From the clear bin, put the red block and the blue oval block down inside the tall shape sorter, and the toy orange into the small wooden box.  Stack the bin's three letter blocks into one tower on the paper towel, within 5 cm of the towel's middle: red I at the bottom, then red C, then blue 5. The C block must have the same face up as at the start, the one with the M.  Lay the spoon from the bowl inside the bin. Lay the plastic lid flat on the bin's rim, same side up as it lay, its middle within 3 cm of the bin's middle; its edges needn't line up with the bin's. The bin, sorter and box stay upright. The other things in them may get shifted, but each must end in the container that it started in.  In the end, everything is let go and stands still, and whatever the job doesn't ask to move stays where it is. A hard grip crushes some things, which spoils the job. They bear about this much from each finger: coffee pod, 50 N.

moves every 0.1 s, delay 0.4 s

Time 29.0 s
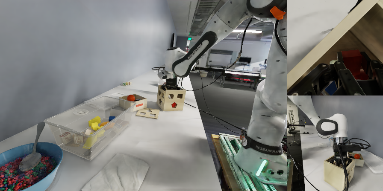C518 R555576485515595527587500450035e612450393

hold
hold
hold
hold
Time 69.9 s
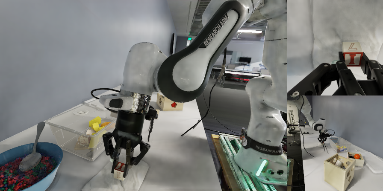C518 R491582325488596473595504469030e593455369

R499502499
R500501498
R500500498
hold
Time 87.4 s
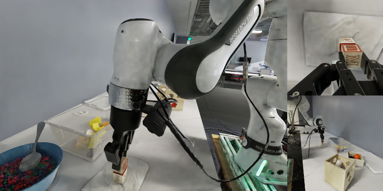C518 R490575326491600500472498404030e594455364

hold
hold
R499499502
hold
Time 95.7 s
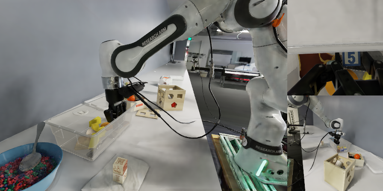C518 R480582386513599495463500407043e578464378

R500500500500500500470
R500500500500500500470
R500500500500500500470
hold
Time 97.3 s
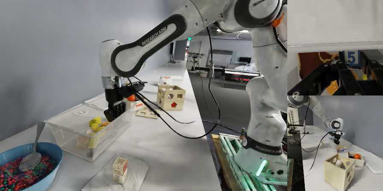C518 R479581386512599495463500407030e579464378

R505431456498497492490
R511449440498496490490
R515462429498496489490
R519476420498496488490
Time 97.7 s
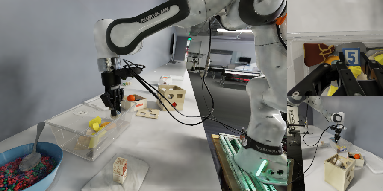C518 R477562383516598493464499407030e581462377

R521486416498496488490
R521499416498496489490
R520509418498496489490
R517523431499497490490
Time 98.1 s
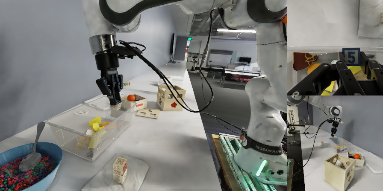C518 R481546365524597491468499405030e582461374

R514533443499497491490
R508538464500498493490
R503540479500499495490
R498532491
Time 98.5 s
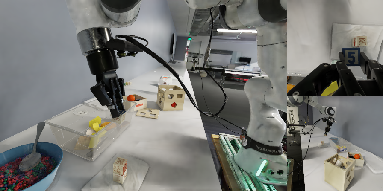C518 R488546339533594489472499404030e581463368

R498524497
R499512499
R500503500
hold
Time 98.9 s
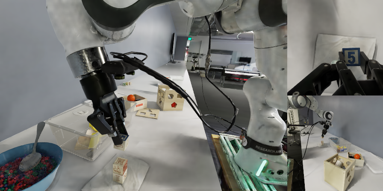C518 R491557327539591490475500403030e577467364

R500498500
R500498500
R500498500
R500498500
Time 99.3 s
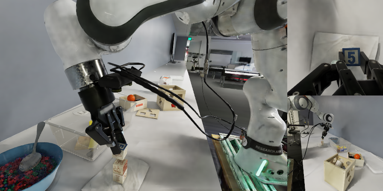C518 R491562326540591489474500403030e574469364

R500498500
R500498501
R500498501
R500498501
R501498500
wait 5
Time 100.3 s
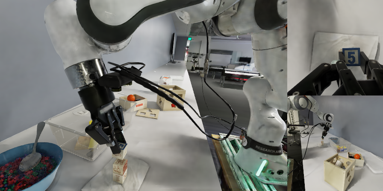C518 R491562326540591489474500403030e575468364

R502504501500501499490
R502508500
R502513500500501498490
R502517500
R500517499
R499517499
R497513498
R497510498
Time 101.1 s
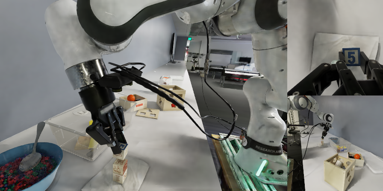C518 R491563326541591489474501404030e575468363

R497508498
R497507498
R497507498
R497507498
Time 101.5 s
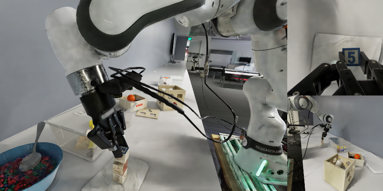C518 R492565327542590490474501404030e574469363

R498506499
R498505499
R499502499
hold
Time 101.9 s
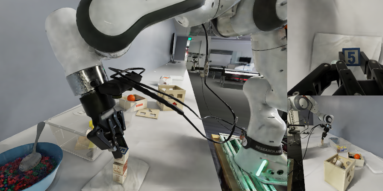C518 R492566326542590489473501404030e574469363

hold
hold
R500499499500501500517
R500499499500501500517
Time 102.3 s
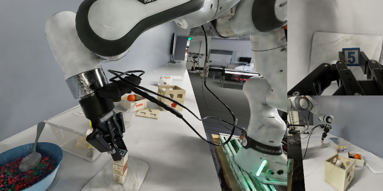C518 R491567326541590489473501404030e573470363

R500499500500501500517
R500499500500500500509
hold
hold
hold
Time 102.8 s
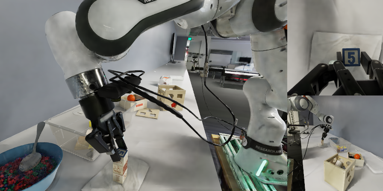C518 R491567326541590489473501404041e573470363

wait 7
R498491501
R496482502
R490463503502503503500
R487446505505506506500
R476433508510512512500
R468427511515516517500
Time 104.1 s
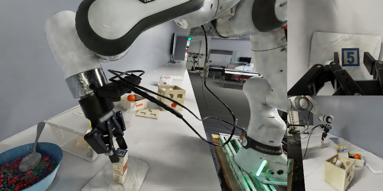C518 R491567326541591489473500404046e573470363

R455435512519520521500
R444447512521522524500
R431468510523524527500
R422485510524526528500
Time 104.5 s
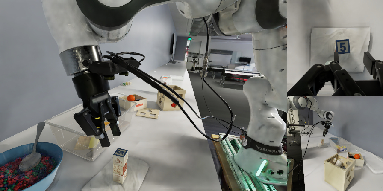C518 R484553326532594489465501407046e576467363

R415502510524527529500
R410514509525527530500
R410529512524527529500
R412539513524526529500
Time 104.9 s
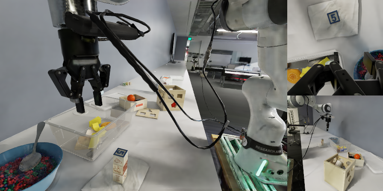C518 R469535329506600503443506418046e579466361

R425548515521522526500
R437552516519518523500
R455547514516513518500
R467539512513509514500
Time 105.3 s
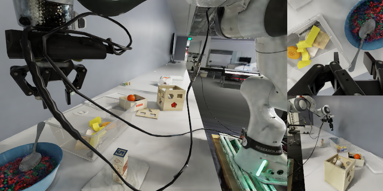C518 R446538332482595526420502440046e572474353

R478525508509504509500
R485514505506501505500
R489504503504499503500
R492498501504499502500
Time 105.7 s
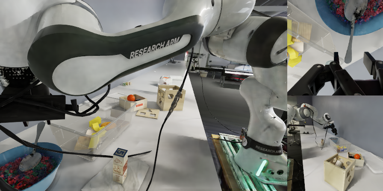C518 R431555337471584545410493457046e563489346

R493496500504498502500
R494497500504498502500
R495499500504498501500
R495499500504498501500
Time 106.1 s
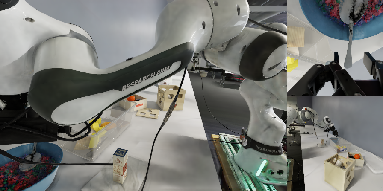C518 R428561339469581549409490460046e561495345

R496500500503498501500
R497500499
R498500499
hold
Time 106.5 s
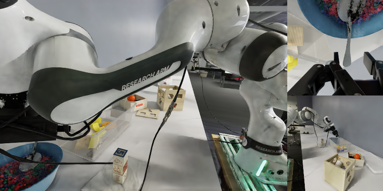C518 R427561339469581550409489460046e561495345

hold
hold
hold
hold
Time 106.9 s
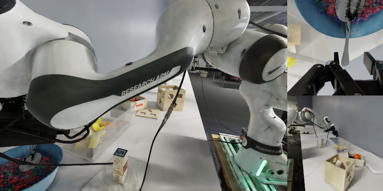C518 R426561339467579551410490459046e561496344

hold
R497502505500500499477
R494505509500500499477
R492516512500501500480
R491528515499502500490
R491533513
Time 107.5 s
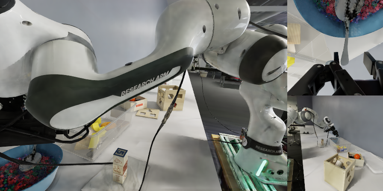C518 R426560339467579552410489458045e561497344

R491534510
R493527506
R495520503
R497510500
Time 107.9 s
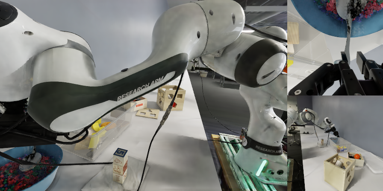C518 R424564342467579552410490459023e559499345

R498504499
R498501499
hold
hold
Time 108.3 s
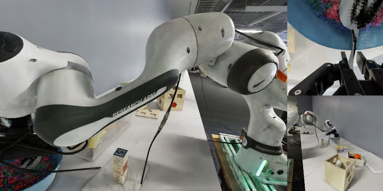C518 R423573345468579553410491458023e558503346

R500503500
R500503500
R501503499
R501502498
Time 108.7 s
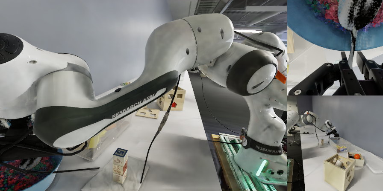C518 R422573345467579553410490458023e557503346

R501501498
hold
hold
hold
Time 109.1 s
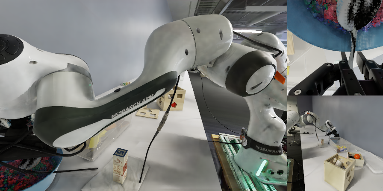C518 R422573345468579552409489460023e557504346

hold
R500500499500499499477
R500500499500499499477
R500500500500499499480
R500500500500499499490
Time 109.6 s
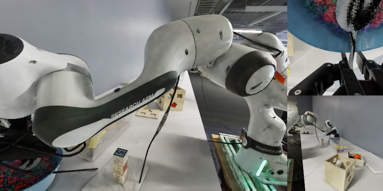C518 R422573345468579552409489460023e557504346

R500500500501500499491
R500500500501500499491
R501500501501500499491
R502500502
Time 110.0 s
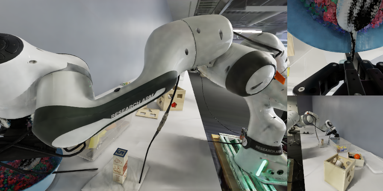C518 R422573345468579552409489460010e557504346

R502500502
R502500502
hold
hold
hold
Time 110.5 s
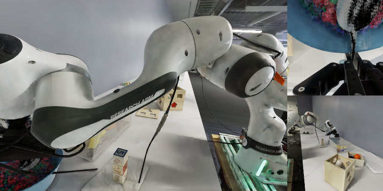C518 R422573345468579552409489460010e557505346

hold
hold
R500491500
R500482500
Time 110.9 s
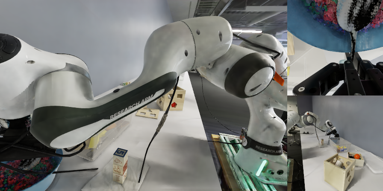C518 R422573345468579552409490460010e557505346

R499462499500493500491
R499445499501486499491
R501423500502474497491
R505408501503464496491
R514406508504457495491
R524410512504452493491
R539427521505450493491
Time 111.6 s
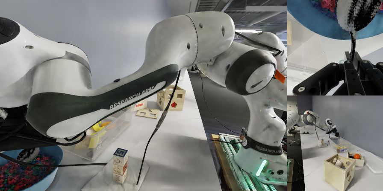C518 R420565344465579551412491453010e558501347

R550442528505449493491
R562468535505449493491
R569488537505450493491
R561500527504463495491
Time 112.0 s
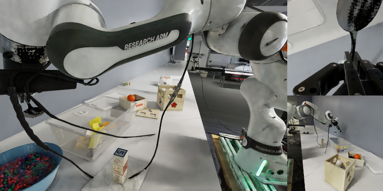C518 R417537347450579536438497422010e566482354

R559512524503466496491
R548514512502474498491
R546519514502471498491
R540515515503476499491
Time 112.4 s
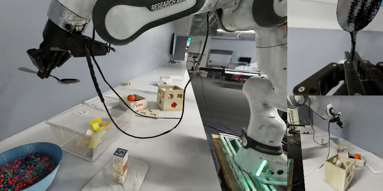C518 R426524358444582514482505402010e579464367

R539522519503472499491
R534520517503476500491
R534528519504472499491
R529524516504477500491
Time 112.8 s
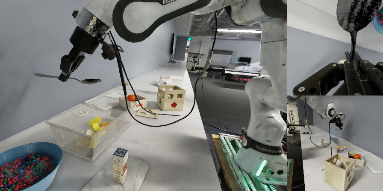C518 R437528364446584499512507401010e588458374

R529537515504471499491
R524530510504478499491
R525544511504471497491
R521561509505465496491
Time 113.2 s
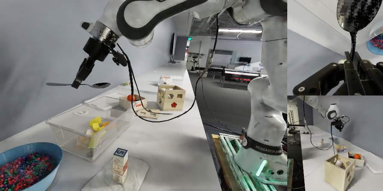C518 R443535370450586486539508408010e591456377

R517578508505458495491
R510583507504461496491
R503581504503466497491
R498566501502475498491
